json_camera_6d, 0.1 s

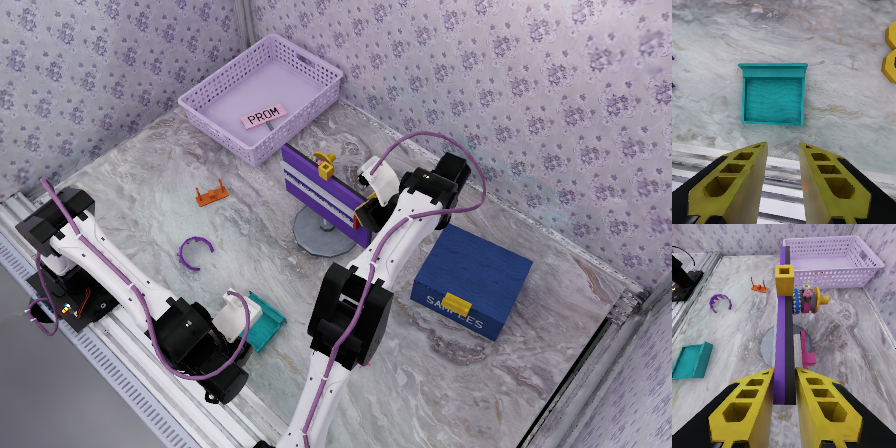R 57 -32 1089, -58 -8 81, 67 -61 42, 18. L -183 220 1056, 27 13 95, 81 51 -30, 28. Camera 1057, -1 -57 -82
{"right": {"position": [0.057, -0.032, 1.089], "rotation": [-0.458, -0.791, -0.406, 0.672, -0.607, 0.424], "gripper": 0.018}, "left": {"position": [-0.183, 0.220, 1.056], "rotation": [0.528, -0.849, -0.031, 0.806, 0.512, -0.298], "gripper": 0.028}}

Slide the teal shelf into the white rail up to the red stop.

{"right": {"position": [0.057, -0.032, 1.089], "rotation": [-0.458, -0.791, -0.406, 0.672, -0.607, 0.424], "gripper": 0.018}, "left": {"position": [-0.155, 0.219, 1.058], "rotation": [0.472, -0.873, -0.125, 0.795, 0.483, -0.368], "gripper": 0.028}}
